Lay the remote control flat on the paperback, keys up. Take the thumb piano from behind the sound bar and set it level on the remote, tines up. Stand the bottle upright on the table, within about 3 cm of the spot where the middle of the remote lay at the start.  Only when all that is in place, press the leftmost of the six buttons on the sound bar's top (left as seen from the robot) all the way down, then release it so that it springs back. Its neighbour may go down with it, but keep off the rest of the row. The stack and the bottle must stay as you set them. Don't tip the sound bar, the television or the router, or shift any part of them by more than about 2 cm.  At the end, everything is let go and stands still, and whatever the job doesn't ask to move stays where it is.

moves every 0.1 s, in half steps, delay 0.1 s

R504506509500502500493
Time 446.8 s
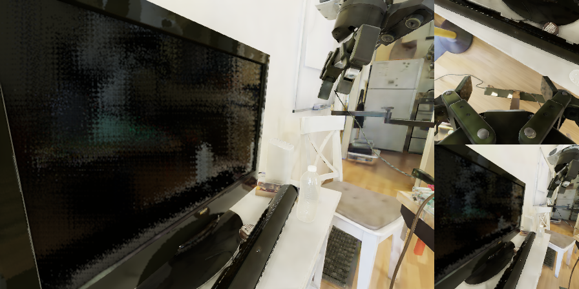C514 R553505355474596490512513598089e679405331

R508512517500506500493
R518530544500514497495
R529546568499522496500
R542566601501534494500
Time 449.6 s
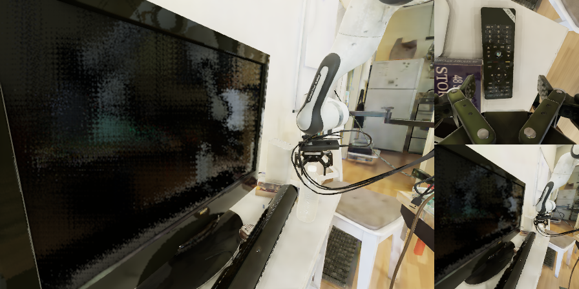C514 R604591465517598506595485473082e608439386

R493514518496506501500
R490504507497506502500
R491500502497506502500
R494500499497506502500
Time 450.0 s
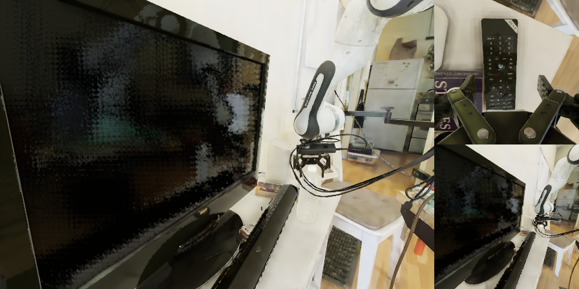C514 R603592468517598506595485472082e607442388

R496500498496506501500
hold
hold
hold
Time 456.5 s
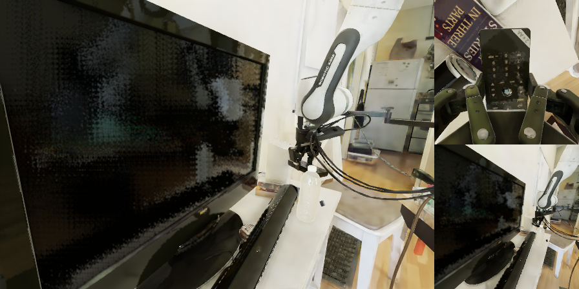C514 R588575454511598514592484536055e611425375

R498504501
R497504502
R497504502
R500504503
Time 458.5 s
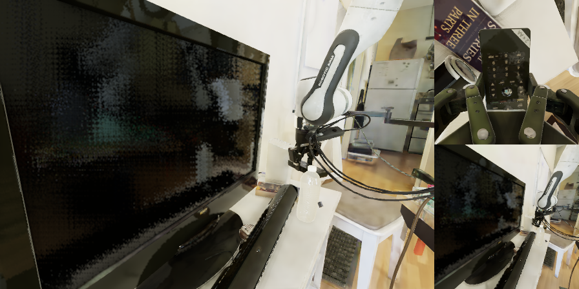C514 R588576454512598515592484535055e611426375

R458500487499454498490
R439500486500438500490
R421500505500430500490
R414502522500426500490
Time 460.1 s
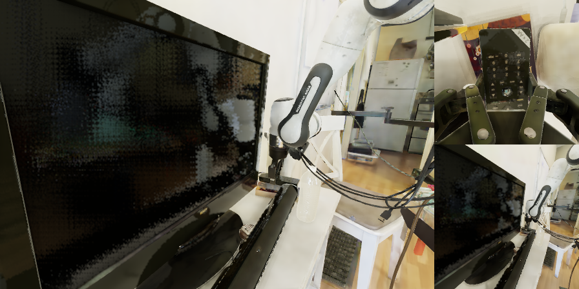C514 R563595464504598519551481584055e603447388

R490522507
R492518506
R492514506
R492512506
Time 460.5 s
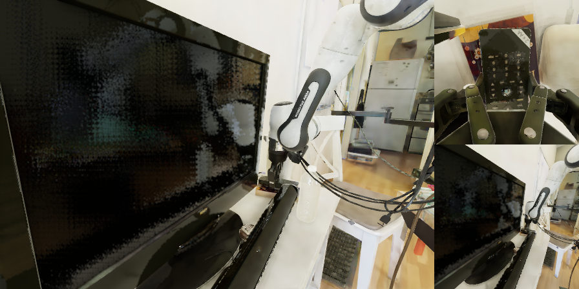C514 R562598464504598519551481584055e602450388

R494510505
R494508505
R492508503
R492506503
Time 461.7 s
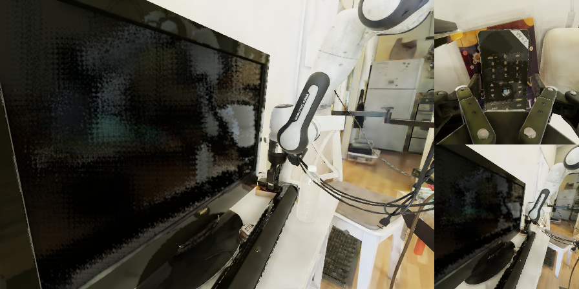C514 R562600465502598520552481584069e603451390

R504504492
R504504492
R504502492
R504502492
R502500493
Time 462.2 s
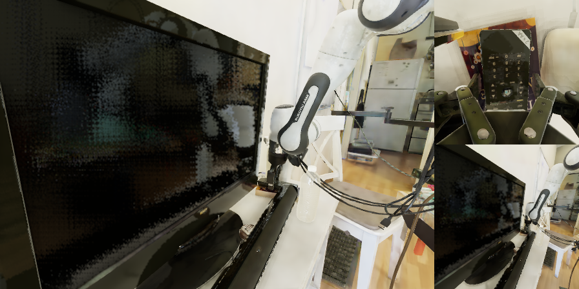C514 R562600465502598520551482584069e603451390

R502498496
R500496497
R499496498
R500496500
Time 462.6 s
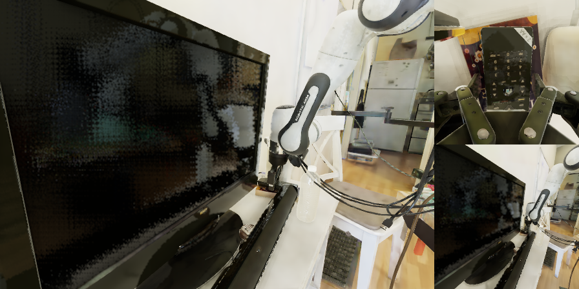C514 R562601464502598520551482584069e603451390

R500496500
R500496500
R500496500
R500496500
R502496499
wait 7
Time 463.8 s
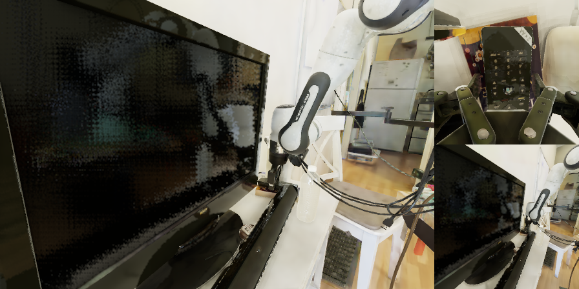C514 R562600464501598520551482584069e603450390

hold
R499490498
R499480496
R498454491497500502500
R498434484494498505500
R498418461484498512500
R499410443476496518500
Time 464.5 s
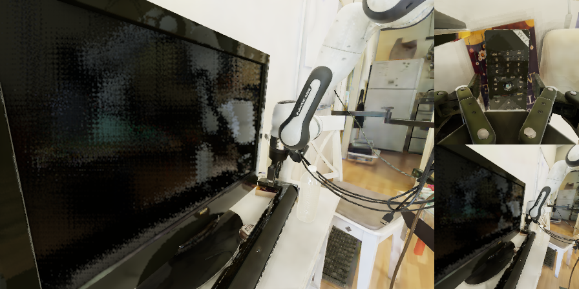C514 R560593463498598518551485585069e607445389

R498408414472496523520
R495410394471494524520
R486420368479496516517
R476430352488498507507
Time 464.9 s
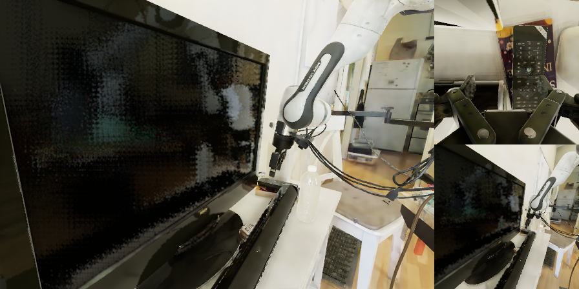C514 R558580451485599505550503587089e617433388

R460448340
R447458337
R433474345
R426486355503506500500
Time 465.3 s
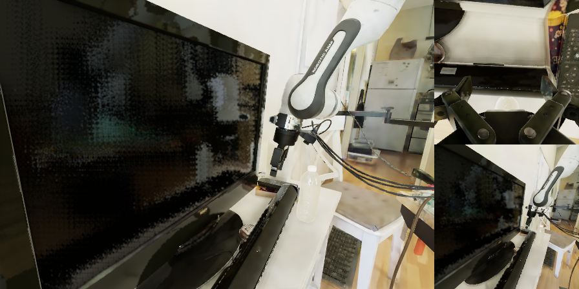C514 R550574426485599501547507588089e617425379

R418504371503508500500
R412518383503508500500
R405538401504508499500
R398554414506508501500
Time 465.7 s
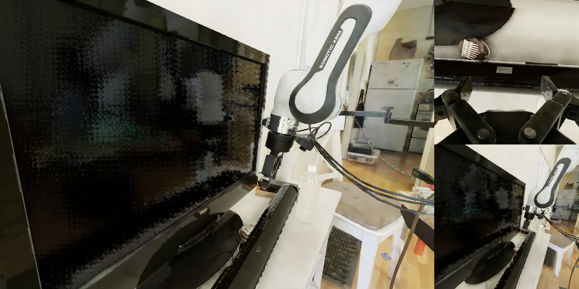C514 R538575404485599500546507588089e609423370

R405572437504508502500
R410584460504508502500
R431580492503508500500
R448572511503508500500
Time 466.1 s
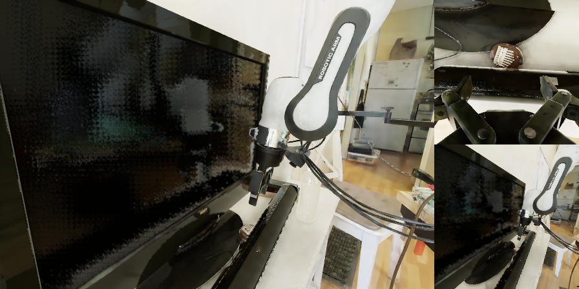C514 R528583391485599501546506588089e600428365

R461552522503508500500
R471534524504508502500
R474522522504508502500
R475514516504506502500
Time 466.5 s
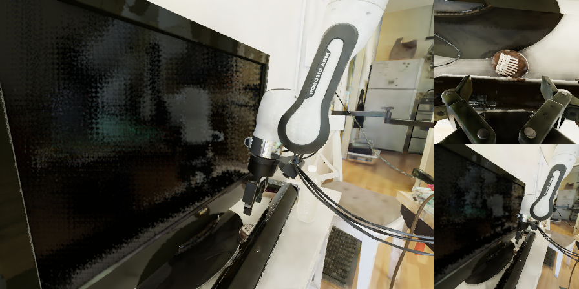C514 R526587392485599501547506588089e596433366

R478514514504506502500
R477514512503506500500
R480514510
R488512507
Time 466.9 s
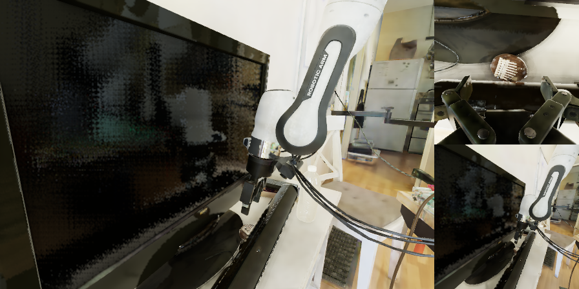C514 R524588393485599502549506587089e594434366

R494508505
R500504503
hold
R503496500
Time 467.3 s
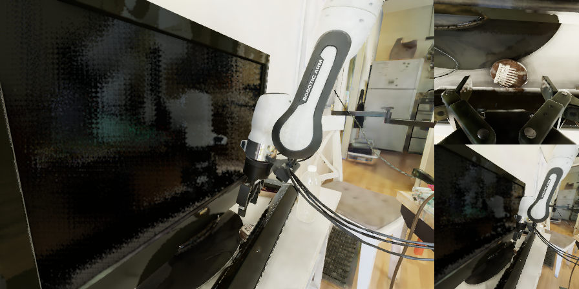C514 R523590394485599503550505587089e593436366

R503496498
R503496498
R503496498
R503496498
R503496498
R503496498
R503496498
R505526496
R505556496
R505584496
R502606499
R495596504
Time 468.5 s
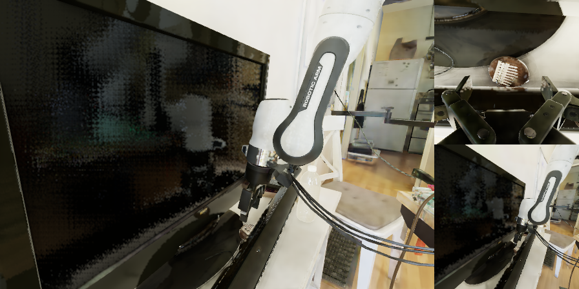C514 R525596392486599502550506587089e591440367

R490580507
R487556510
R486540511
R487526510
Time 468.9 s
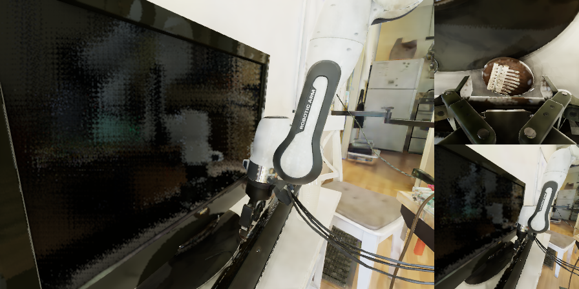C514 R525606392486599501550506586089e587447369

R489520508
R490516507
R493516508
R493516508502498503460
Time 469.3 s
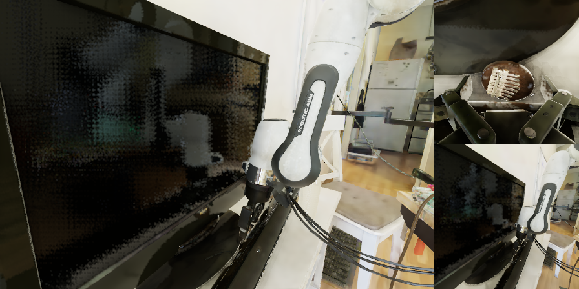C514 R525606393486599501550506586089e587448369

R493516508502498503460
R493514508502498503460
R493514508502498503460
R496508505501498502460e494508499
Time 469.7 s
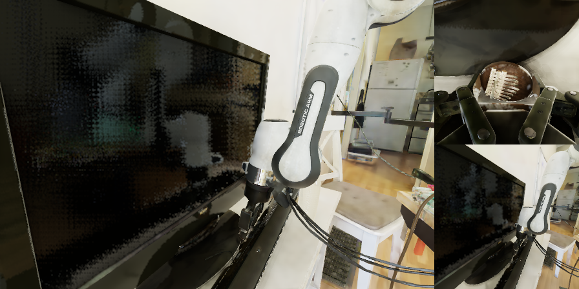C514 R524607393485599502550506586069e587448369

R496508505501498502460
R494500505502498503460
R490490507505498506490
R489478506505498506490
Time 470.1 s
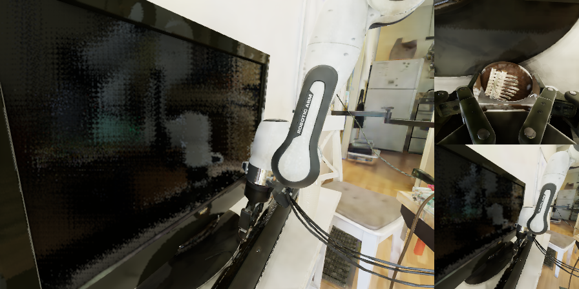C514 R524606393484599502550506586069e587448369

R492468506504498505490
R498450504
R501430502
R509416498
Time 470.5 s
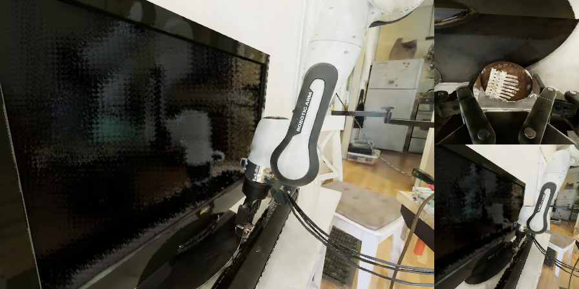C514 R521602395481598504550506586069e588446368

R515408494
R522418489
R523430488
R525452486
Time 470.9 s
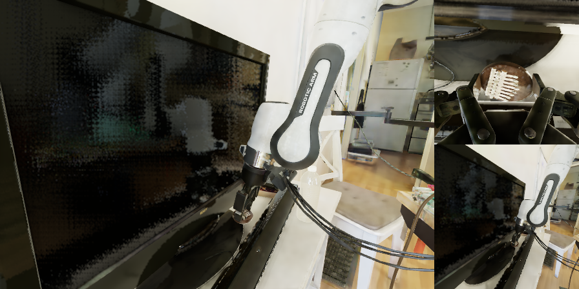C514 R520592396480598505550506587069e591439366

R523472488
R522484489
R520490490
R517492490
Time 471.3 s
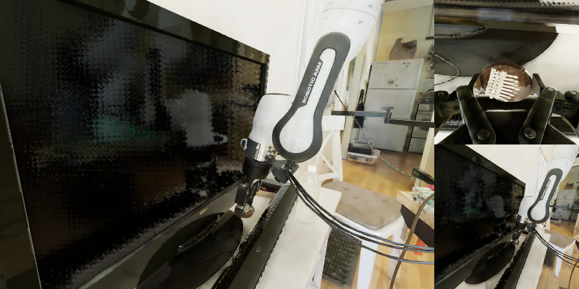C514 R520589395480598505550506587069e593436365

R516490491
R512490493
R508490494
R505492496
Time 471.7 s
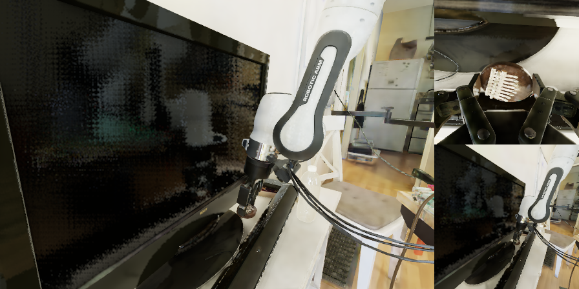C514 R522588394482598504549506587069e593435365

R503498498
hold
hold
R498504501
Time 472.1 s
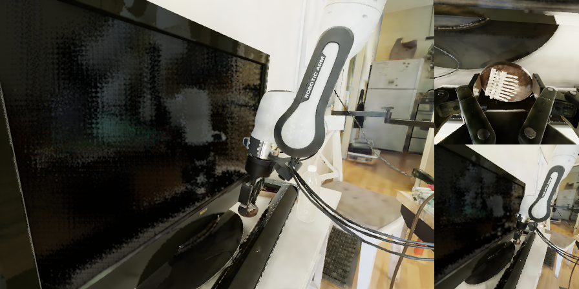C514 R523588394482598504549506587069e594434364

R497502502
R497502502
R497502502
R497502502
R497502502
R497502502
R503496510500502500490
R509490518500506500490
R529472538500514500490
R547454555499522498490
R576432571496534498490
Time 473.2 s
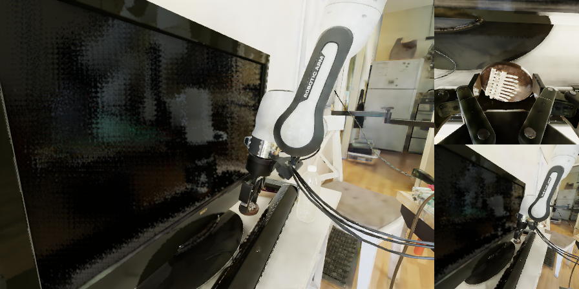C514 R525586398482598505553505585069e596432365

R599414578495544496490
R617402582494556495490
R626396580492562493490
R631398577491568494490
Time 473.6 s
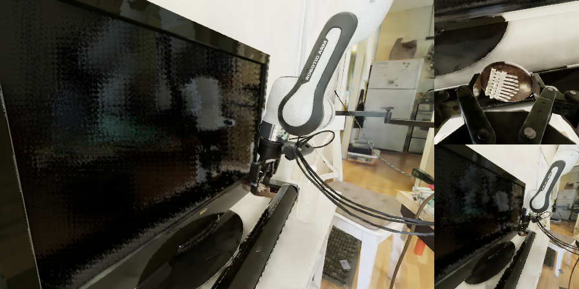C514 R539575413486599507572505569069e604424365

R629402575491570494490
R629410578491572494490
R627418582491574494490
R621430591492574496490
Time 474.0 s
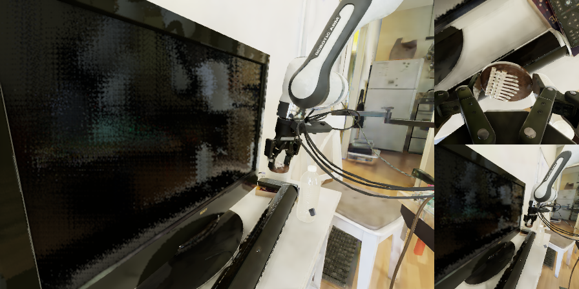C514 R557562427492599507591505540069e615415363

R617442599492574496490
R601476614492574496490
R583506630492572496490
R538558629494568495490
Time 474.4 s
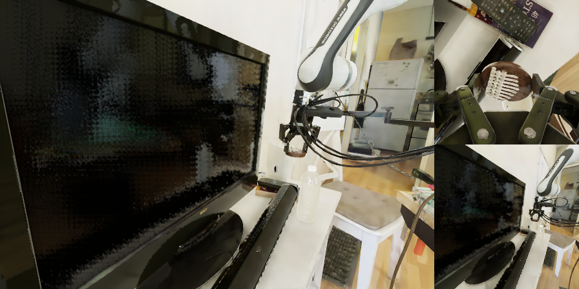C514 R575555443495600506600505505069e619414364

R500604623494566492490
R465634599494556492490
R447646580494548492490
R444636562495538494490
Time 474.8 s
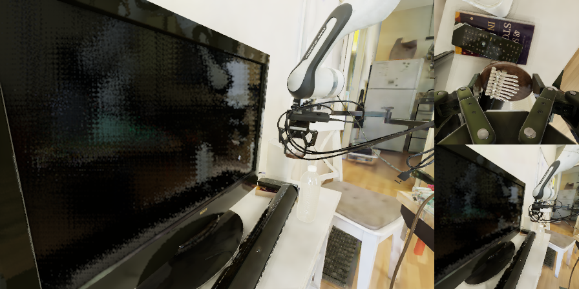C514 R575567456498600504597503476069e612424373

R446618548496530495490
R456594538498520497490
R463578531499512498490
R474564522499508498490
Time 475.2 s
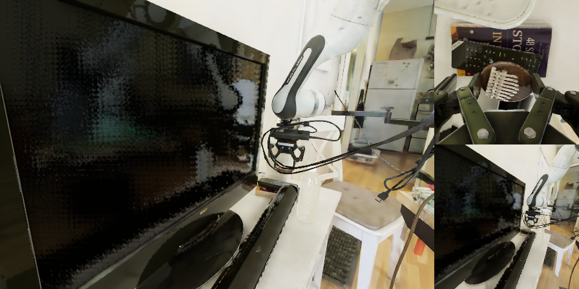C514 R569582460501600503594500467069e603436380

R483556518499506498490
R489550516500506500490
R492544513500506500490
R494540512500506500490
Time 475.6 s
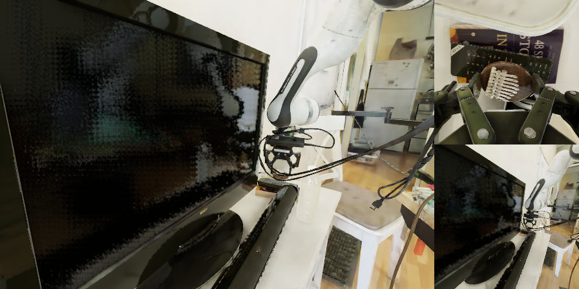C514 R567587461502600502594499466069e601442382

R495536514501506502490
R495532514501506502490
R495530514501506502490
R495528514501506502490
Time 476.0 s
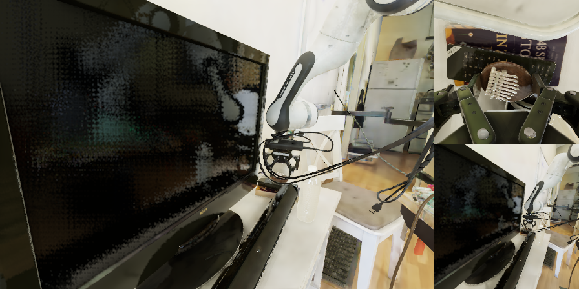C514 R567590461502600502594499466069e600444383

R495526514501506502490
R495526514501506502490
R497524512502506503490
R498522511502506503520
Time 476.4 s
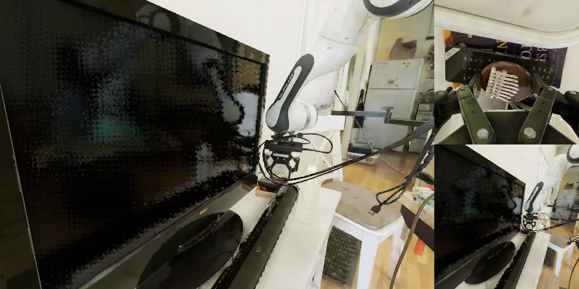C514 R567592461502600502594498466069e600445383

R502520509502506503520
R502518509501504502520
R500516507501504502513
R500516507
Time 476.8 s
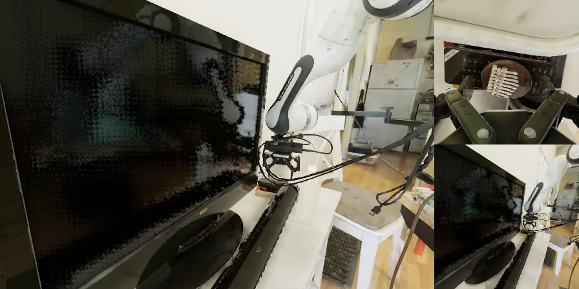C514 R567592461502600502594499465089e600445384

R500516507
R500516507
R500516507
R500514507
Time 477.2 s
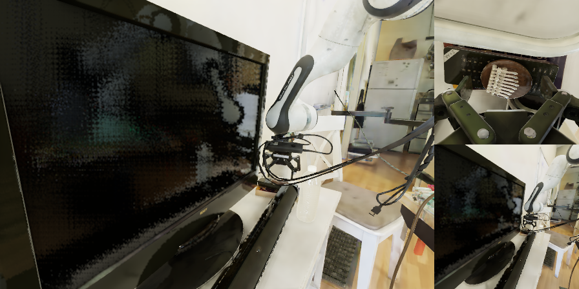C514 R567593461502600502594499465089e600446384

R499512506
R496506505
R498502504
hold
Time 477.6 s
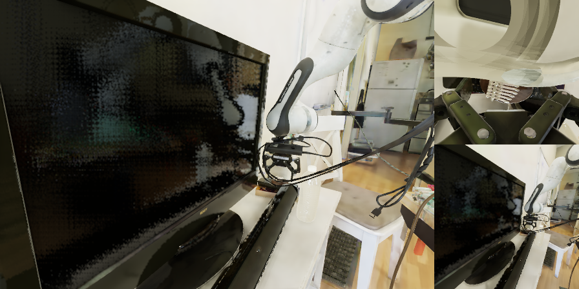C514 R567594462501600502593500464089e600447385

hold
hold
hold
hold
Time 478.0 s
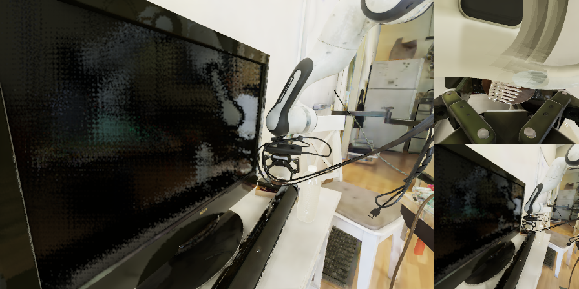C514 R567594462501600502593500464089e600447385

R502488499
R500476497
R506448495
R514420492
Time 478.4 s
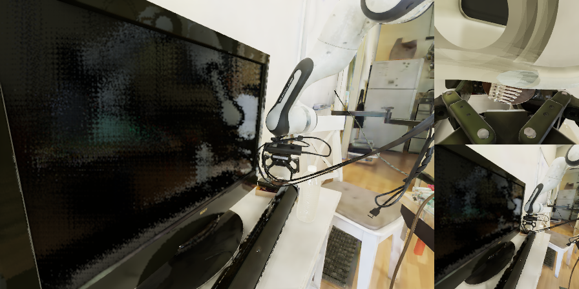C514 R566593463501600503593500464089e601445385

R538394477
R563378457
R583364427492500499477
R593354405490500500477
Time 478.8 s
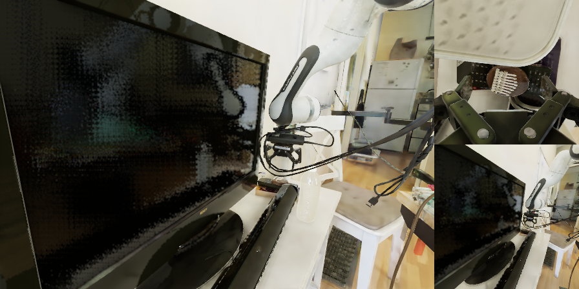C514 R571580465500600505593501463085e605436381

R588350378490498500480
R581350359488496501491
R560360334491496502500
R541370319491498502500
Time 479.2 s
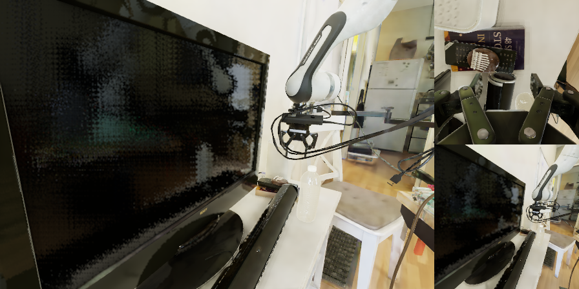C514 R581560453501600503593500464065e616419370

R515398304492500503500
R493422295492500503500
R481472319492500503500
R481512349494500502500
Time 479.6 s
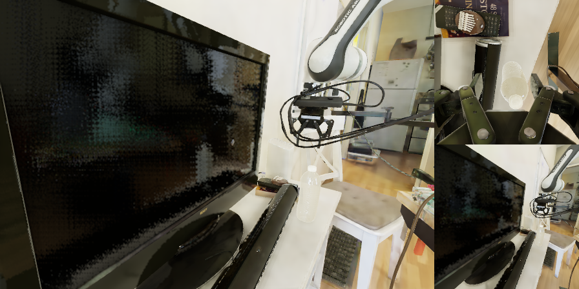C514 R580548430501600502593499464065e627407356

R491534402
R499542443
R506530471
R505518484
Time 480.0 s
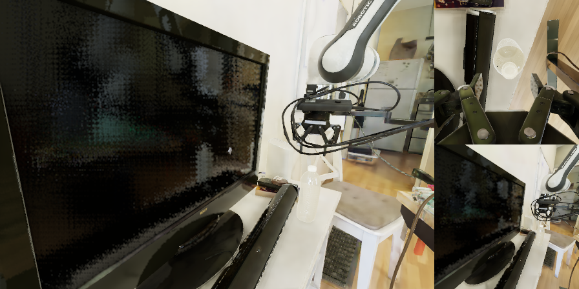C514 R578553419502600501594499465065e630406353

R500508487
R500504487
R499502488
R500500490
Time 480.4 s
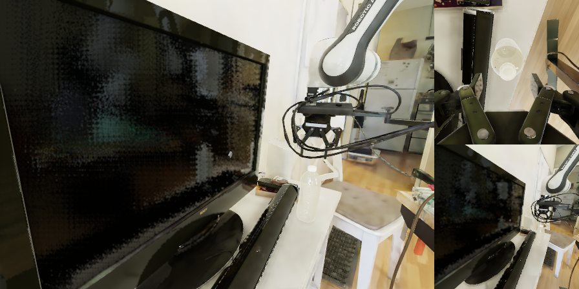C514 R578554418501600500593499464065e629406353

R501500494
R503498498
R503496500
R503496500
